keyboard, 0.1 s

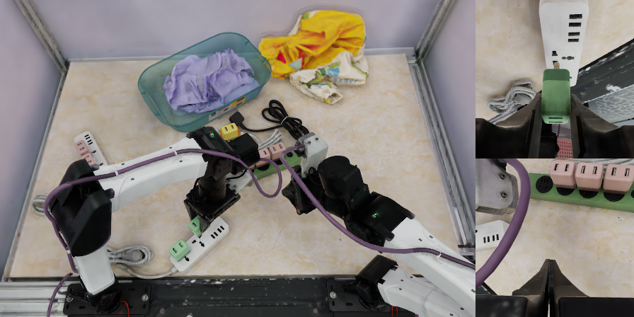R 73 796 372, -59 52 62, 80 26 55, 0. L -123 844 320, -9 99 -10, 69 -1 -73, 26. Camera 951, -4 87 50, 100 5 0

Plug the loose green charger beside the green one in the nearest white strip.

L> f3 s1 x26
